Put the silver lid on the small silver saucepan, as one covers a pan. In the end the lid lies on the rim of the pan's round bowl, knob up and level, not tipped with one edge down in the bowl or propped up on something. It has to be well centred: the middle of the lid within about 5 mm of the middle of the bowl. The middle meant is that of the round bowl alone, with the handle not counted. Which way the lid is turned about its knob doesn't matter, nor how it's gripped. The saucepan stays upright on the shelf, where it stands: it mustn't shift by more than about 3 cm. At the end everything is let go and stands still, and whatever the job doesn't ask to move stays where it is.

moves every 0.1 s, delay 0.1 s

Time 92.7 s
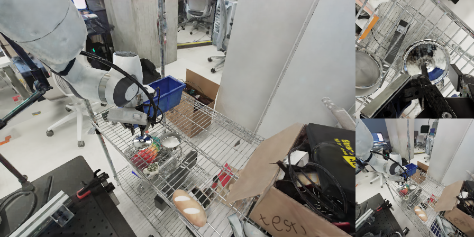C542 R462642383498600500401498511036e432500299

R508509510
R508509509
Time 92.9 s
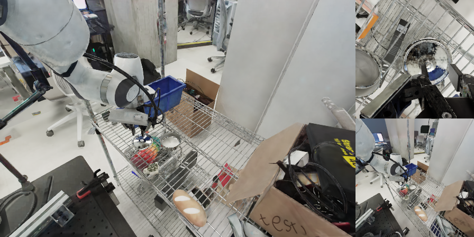C542 R462644384498600500401498511036e433501300

R508510509
R507507507
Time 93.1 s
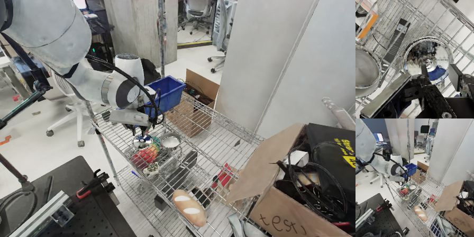C542 R462645384498600500401498510036e433502300

R507505506
R506502506
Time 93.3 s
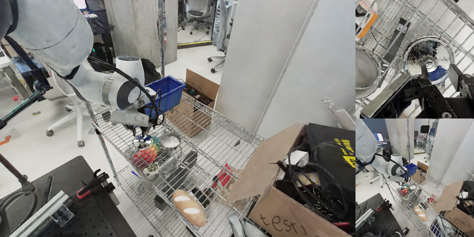C542 R463646385498600500401498510036e433503301

R506501505
R506500505
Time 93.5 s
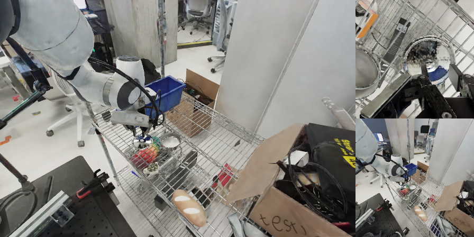C542 R463646385498600500401498510036e433503301

R506500504
R505500504
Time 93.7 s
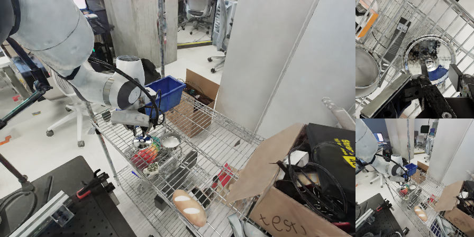C542 R463646385499600500400499510036e433503301

R503501502
R502501501
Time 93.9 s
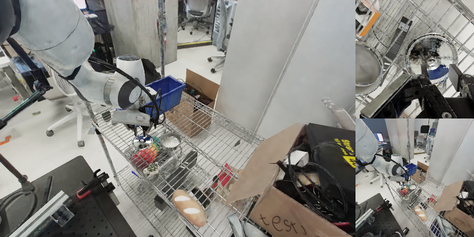C542 R464646386500600500400500509036e433504302

hold
hold
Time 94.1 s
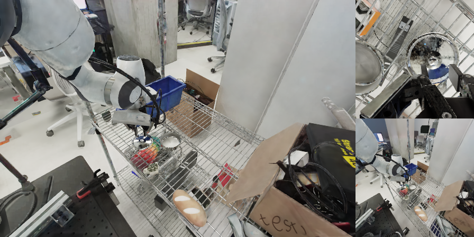C542 R464646386500600500400500509036e433504302

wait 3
R500507500
R500513500
R500513500
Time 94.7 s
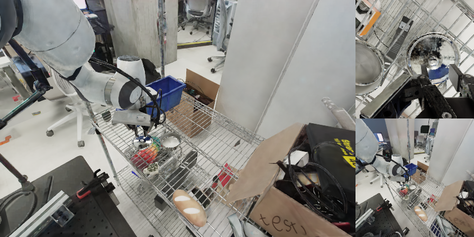C542 R464647386500600500400500509036e434505302

R500516500
R500515501
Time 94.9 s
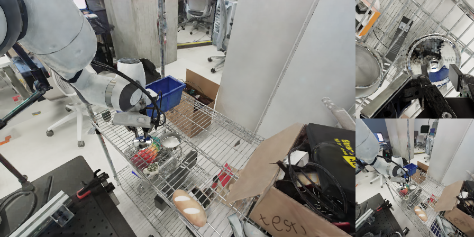C542 R464649386500600500400500509036e434506303

R501514501
R501511501
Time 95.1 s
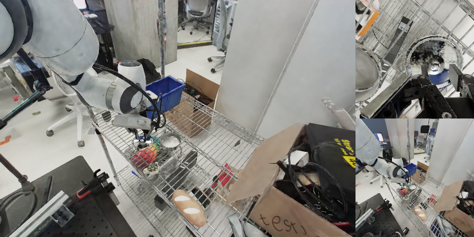C542 R464652385500600500400500509036e434507304

R501510502
R501509502
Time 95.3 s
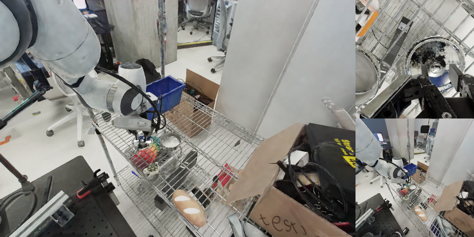C542 R464653385500600500400500509036e435508304

R500509502
R500509501
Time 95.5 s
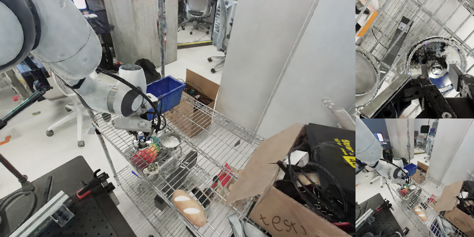C542 R464654386500600500400500508036e435509305

R500508501
R500505501
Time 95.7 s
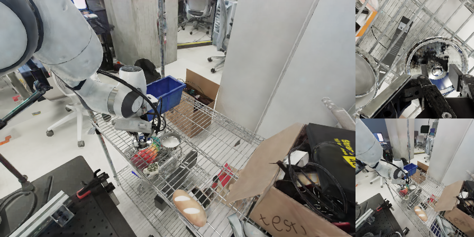C542 R464656385500600500400500508036e435510305

R500503501
hold
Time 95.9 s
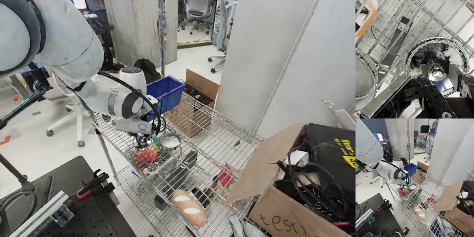C542 R464656386499600500400499508036e435510306

hold
hold
R500500500500501500463
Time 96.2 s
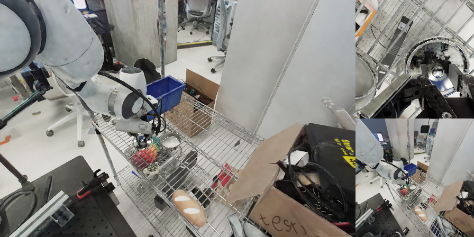C542 R464656386500600500400500508036e435510306

R500500500500501500463
R500500500500501500466
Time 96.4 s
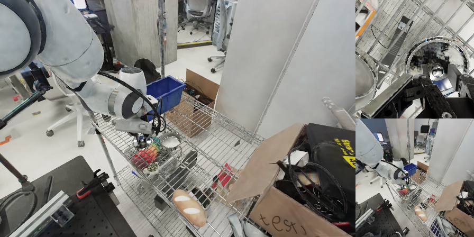C542 R464656386500600500400500508023e435510306

R500500500500501500476
R500500500500501500483
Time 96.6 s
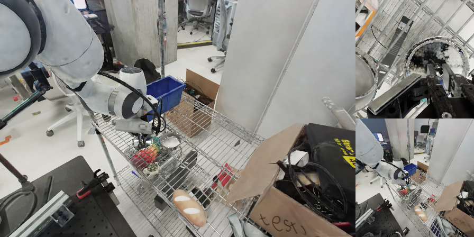C542 R464656386500600500400500509017e435510306

R500500500500500500483
R500500500500500500483
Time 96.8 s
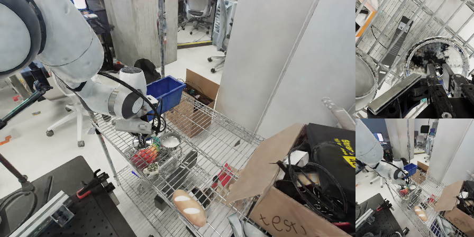C542 R464656386500600500400500509017e435510306

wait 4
R501494500
R502488500
R504478500
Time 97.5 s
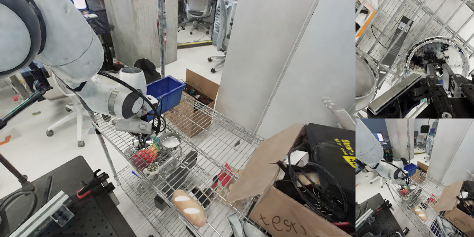C542 R465656386500600500400500509017e435510306

R505469498
R513460496
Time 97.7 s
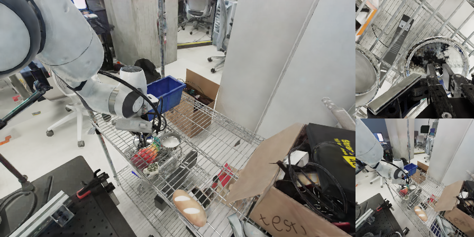C542 R466654387501600502400500509017e435509305

R519454492
R529459490
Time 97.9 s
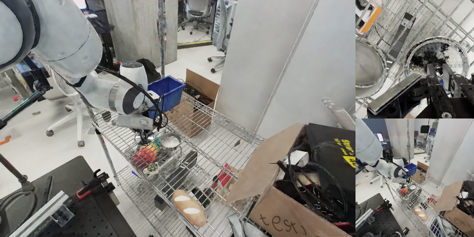C542 R469649388502600502401502510017e435507304

R536467489498499502490
R532477490498499503490
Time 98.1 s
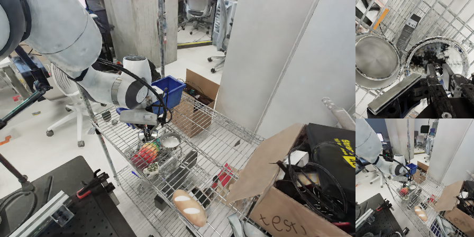C542 R475644387503600501401503510017e436505301

R533487492498498503490
R531492494498498504490
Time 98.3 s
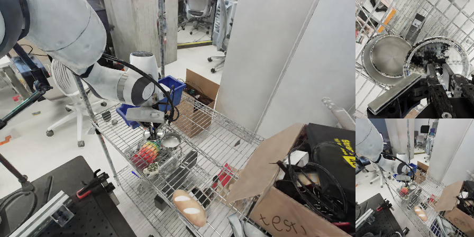C542 R481641385503600501401503511017e437505300

R525496496499498504490
R523499498499498504490
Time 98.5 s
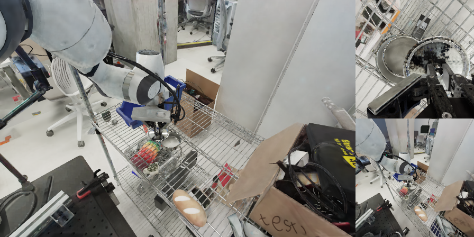C542 R486640385504600500401504511017e439506299

R519502499499498504490
R516502499499498504490
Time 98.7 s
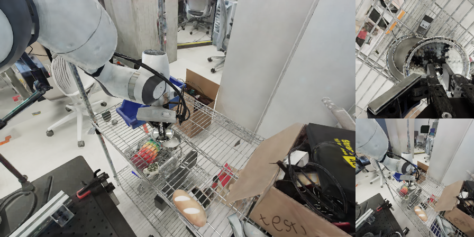C542 R490641384504600500401504510017e440507299

R512501500499498504490
R510501499500499504490
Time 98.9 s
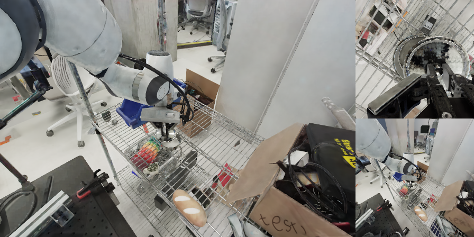C542 R492641384504600500401503510017e442508299

R508501499500499504490
R507501499499499504490
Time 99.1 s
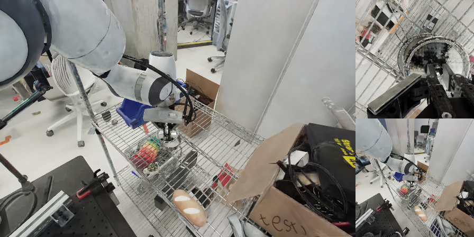C542 R494642384503600500401503511017e443509299

R506501499499498504490
R504500499499498504490
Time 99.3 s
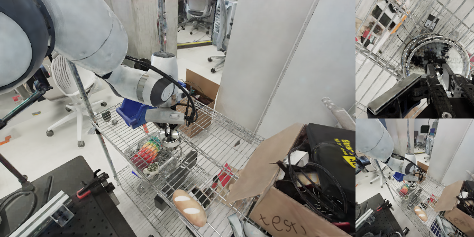C542 R496642384503600500401503511017e443510299

R504501499500498504490
R504502498500498504490
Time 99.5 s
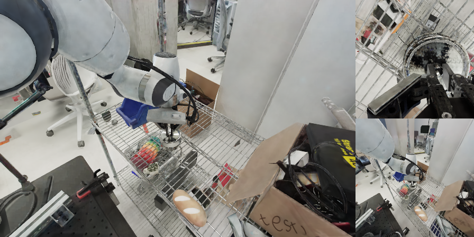C542 R497642384503600500401503510017e444510299

R502501498500499504490
R500500499499499504490
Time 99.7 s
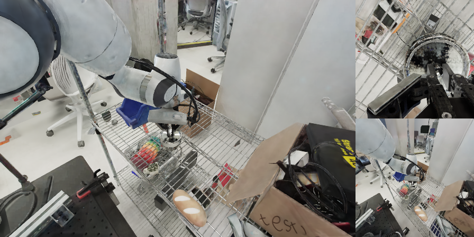C542 R498643384503600500401503510017e444511300

R498499499499499504490
R497498499499498504490
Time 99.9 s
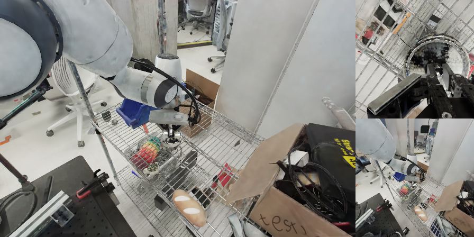C542 R498643384503600500401503511017e444511300

R497498499500498504490
R496497499500498504490
